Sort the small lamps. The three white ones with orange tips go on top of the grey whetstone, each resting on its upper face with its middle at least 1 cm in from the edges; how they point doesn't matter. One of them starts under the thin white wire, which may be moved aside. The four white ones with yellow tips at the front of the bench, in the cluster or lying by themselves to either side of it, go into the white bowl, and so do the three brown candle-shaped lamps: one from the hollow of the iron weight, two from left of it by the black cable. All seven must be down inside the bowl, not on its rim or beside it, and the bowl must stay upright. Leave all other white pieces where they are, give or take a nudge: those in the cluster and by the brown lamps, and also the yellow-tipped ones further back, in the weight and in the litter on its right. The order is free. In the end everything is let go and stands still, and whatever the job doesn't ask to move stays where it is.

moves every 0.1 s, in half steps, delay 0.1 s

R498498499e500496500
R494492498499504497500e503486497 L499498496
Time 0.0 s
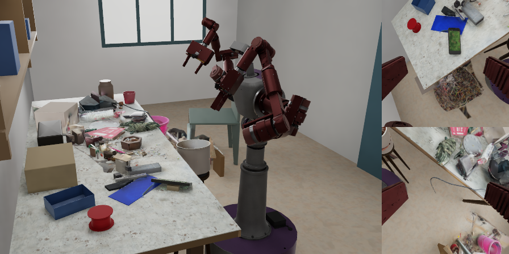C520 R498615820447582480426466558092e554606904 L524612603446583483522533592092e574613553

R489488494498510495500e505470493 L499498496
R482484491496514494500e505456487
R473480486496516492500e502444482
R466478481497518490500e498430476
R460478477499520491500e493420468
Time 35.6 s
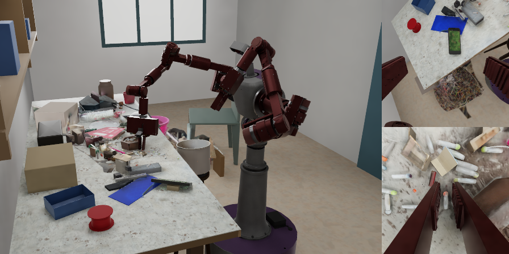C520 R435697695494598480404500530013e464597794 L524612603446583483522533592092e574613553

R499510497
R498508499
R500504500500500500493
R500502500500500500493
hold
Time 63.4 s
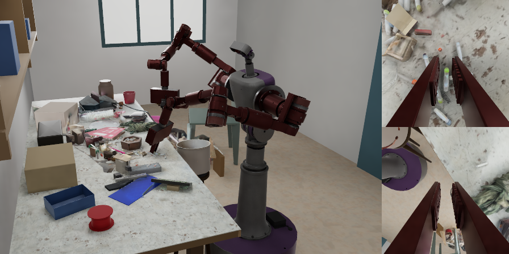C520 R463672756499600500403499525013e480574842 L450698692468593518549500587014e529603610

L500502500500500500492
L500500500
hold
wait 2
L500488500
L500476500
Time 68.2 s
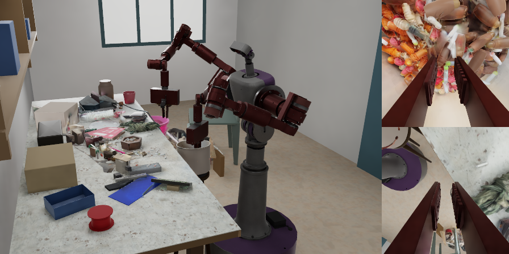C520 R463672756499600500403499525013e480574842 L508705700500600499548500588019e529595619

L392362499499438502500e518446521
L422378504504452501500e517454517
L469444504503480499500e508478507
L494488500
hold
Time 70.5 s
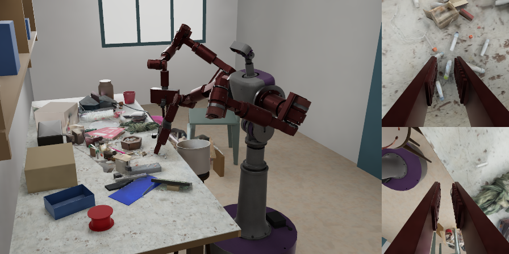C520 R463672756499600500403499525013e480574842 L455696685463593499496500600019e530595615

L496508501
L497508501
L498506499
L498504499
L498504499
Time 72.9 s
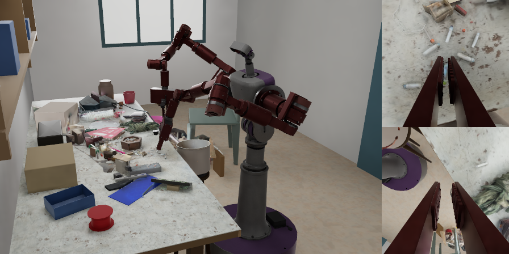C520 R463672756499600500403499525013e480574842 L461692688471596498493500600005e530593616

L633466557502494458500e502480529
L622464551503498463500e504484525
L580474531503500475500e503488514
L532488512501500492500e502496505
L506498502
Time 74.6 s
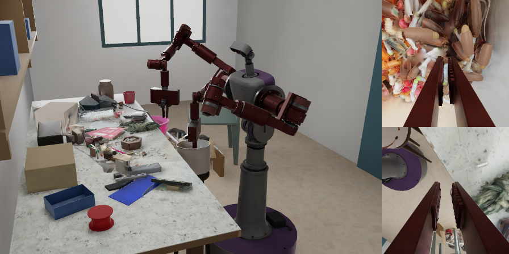C520 R463672756499600500403499525013e480574842 L505706711500600499517501599005e526598629

L502500501500500500515
L500500500500500500505
hold
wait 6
L467462475500486500500e509482480
L415384431500464500500e527450450
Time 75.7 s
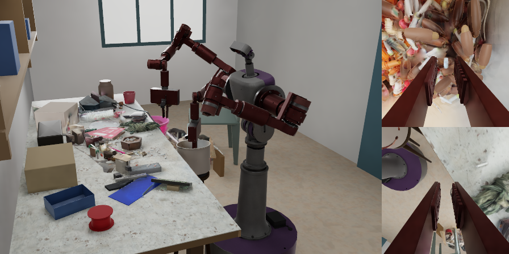C520 R463672756499600500403499525013e480574842 L504705710501600499515501599019e527597629

L409360422502460501500e533442444
L455424460502480501500e519468471
L493484491
hold
hold
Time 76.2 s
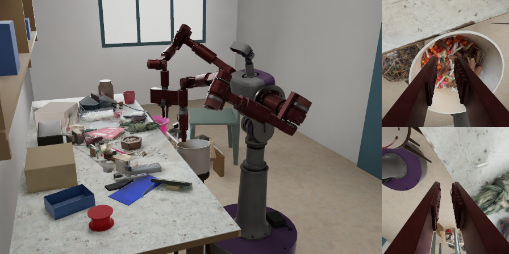C520 R463672756499600500403499525013e480574842 L490685699500600500496500600019e531589621

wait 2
L494500500e499502502
L477502498500494500500e496508505
L458506493501486498500e490518511
L438510488501480496500e484528513
L426514482502474494500e482538519
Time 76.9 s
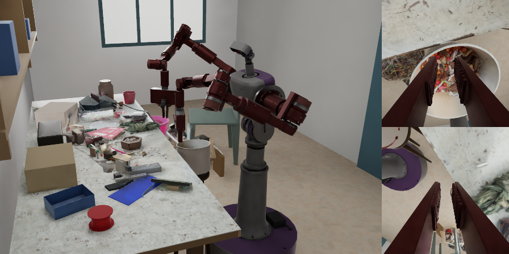C520 R463672756499600500403499525013e480574842 L484686698501600501489500599019e530592623

L420518475503472492500e479544522
L415520469503470492500e480546527
L417522465501468492500e481550529
L423522459500468494500e483550530
L434524459502470494500e485548524
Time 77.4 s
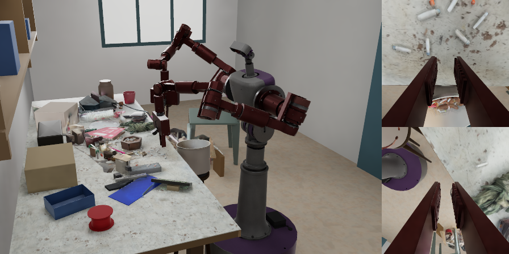C520 R463672756499600500403499525013e480574842 L462690690506600503462499593019e525603629

L443522458502472494500e487544523
L452520461502476494500e489540524
L465516468501482496500e492534521
L477514477501486498500e495526513
L486508486501492498500e497514508
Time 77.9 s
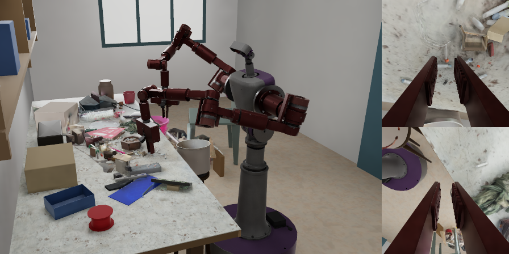C520 R463672756499600500403499525013e480574842 L449694680509599506444500583019e522613634

L495504496e499506504
hold
hold
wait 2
L501508503
L504516506
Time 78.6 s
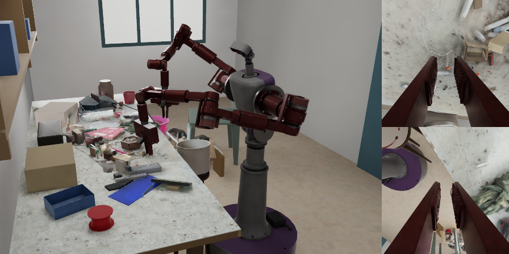C520 R463672756499600500403499525013e480574842 L447695679510599507441500581019e522615636

L502512505
L501510503
L500512500
L500510500
L500508500
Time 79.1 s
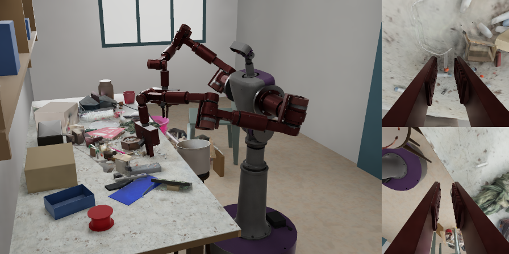C520 R463672756499600500403499525013e480574842 L448698680510599507441500581019e522616636

L500504500500500500487
L500500500500500500487
hold
hold
hold
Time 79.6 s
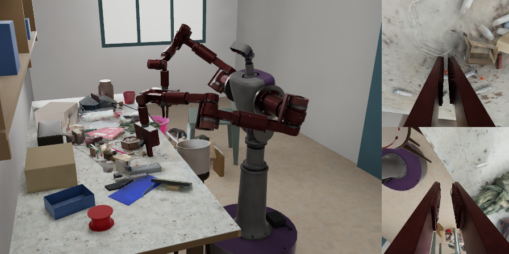C520 R463672756499600500403499525013e480574842 L448699680510599507441500581004e522616636

hold
L500496500
L500492500
L504492501
L508494503
L505484504
L502476501
L500472500
L500472500
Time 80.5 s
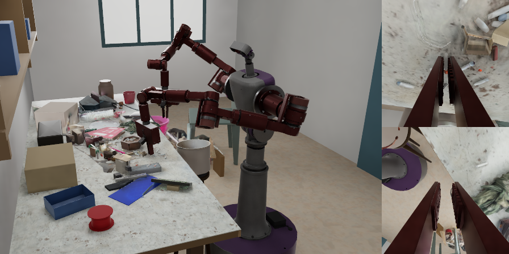C520 R463672756499600500403499525013e480574842 L449696681510599507441501581004e522614635

L502484501
L500496500
hold
hold
L492496474e502498484
L477490404e503500452
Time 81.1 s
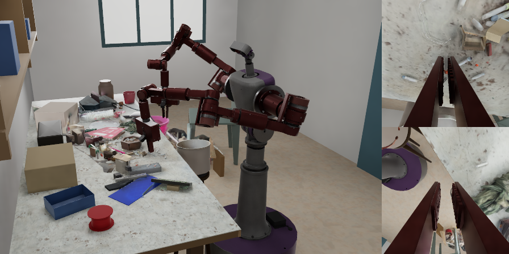C520 R463672756499600500403499525013e480574842 L449693680510599507441501581004e522612635

L466488330e506500419
L472488292e512502402
L486490305e515502407
L497494367e512502436
L501498445e507500470
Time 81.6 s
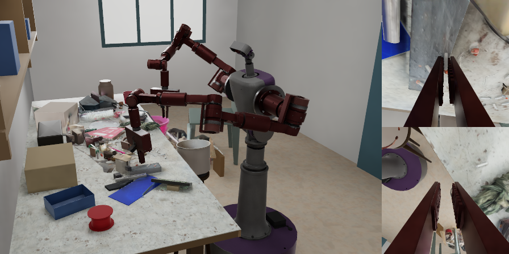C520 R463672756499600500403499525013e480574842 L443689637509599507441500581004e524613617

L502500490
hold
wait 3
L499508502
L499514502
L501510503
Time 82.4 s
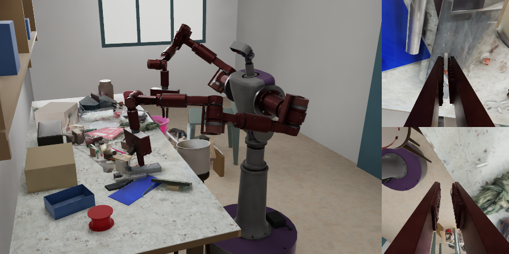C520 R463672756499600500403499525013e480574842 L443690634510599507441500580004e525613614

L502508501
L500510500
L500508500
L500504500
L500502500500498500509
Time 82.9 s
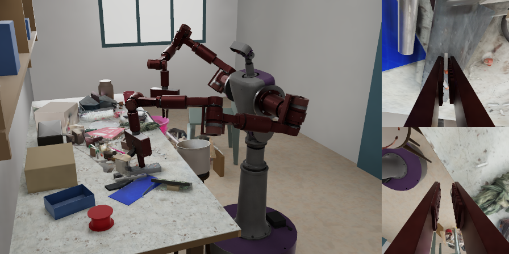C520 R463672756499600500403499525013e480574842 L443692635510599507441500581004e525614614

L500500500500498500509
hold
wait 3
L500490500
L500480500
L500476500
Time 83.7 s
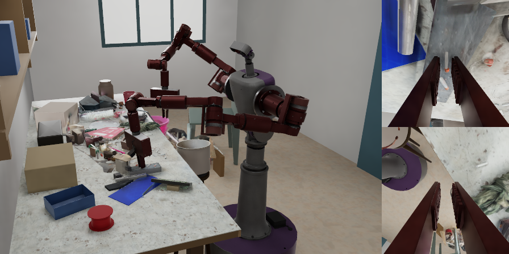C520 R463672756499600500403499525013e480574842 L444692634510599507441500580013e525614614

L498474499
L500484500
L500496500
hold
hold
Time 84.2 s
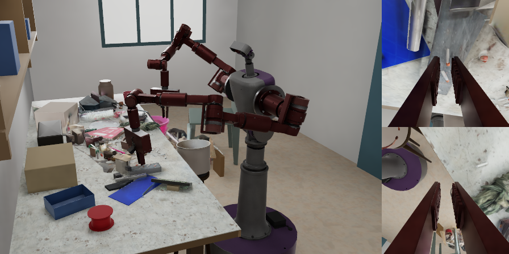C520 R463672756499600500403499525013e480574842 L443688634510599507440501580013e525612614

hold
L503498499500502500500e502496494
L508494495500504500500e507488481
L515490488499508502500e514480467
L524486481497512503500e522470453
L534482476497516503500e527462444
L545476476497518503500e535458438
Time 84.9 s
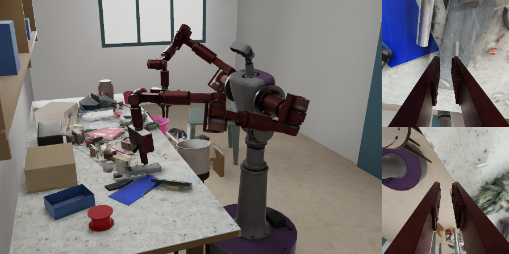C520 R463672756499600500403499525013e480574842 L448686632510599505447501585013e529607607

L552474479497520503500e542456432
L560474481498522506500e549456430
L567474484498522506500e556456429
L572472488498522506500e559460432
L575476493500522506500e561464437
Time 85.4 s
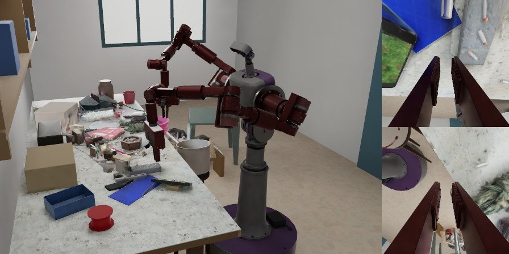C520 R463672756499600500403499525013e480574842 L464680627507600501464502593013e540597589

L573480497500522506500e562468442
L566482499500518506500e556474452
L558484500500516506500e549480460
L544490501500512506500e536488471
L525494501501506504500e521494482
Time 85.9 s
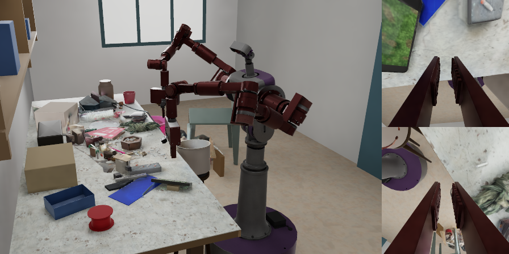C520 R463672756499600500403499525013e480574842 L481676627501600500481500598013e554590577

L509496499e508498495
hold
hold
hold
hold
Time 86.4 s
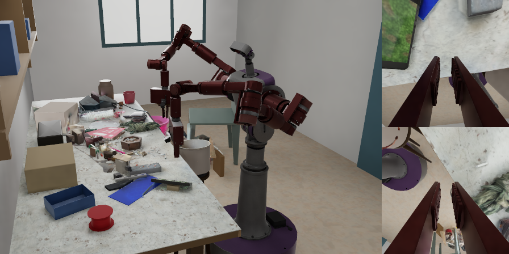C520 R463672756499600500403499525013e480574842 L484675627500600500483500599013e556589575

hold
hold
hold
hold
hold
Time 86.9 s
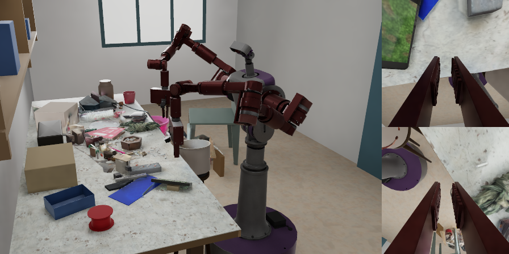C520 R463672756499600500403499525013e480574842 L484675627500600500483500599013e556589575

hold
hold
hold
hold
hold
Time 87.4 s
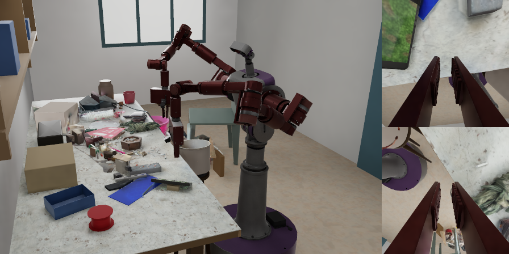C520 R463672756499600500403499525013e480574842 L484675627500600500483500599013e556589575

done
